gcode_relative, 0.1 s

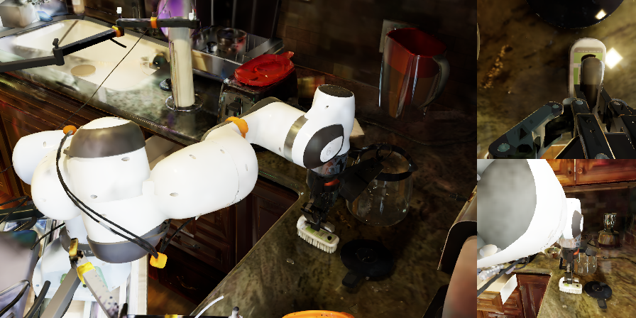R 504 -37 60, 0 0 -100, -72 -70 0, 17. Camera 202 -937 902, 10 81 -58, 99 -13 0

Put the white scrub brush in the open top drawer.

G91 G1 X0.1 Y-0.1 Z3.1 A0.0 B0.0 C0.0 S0.0
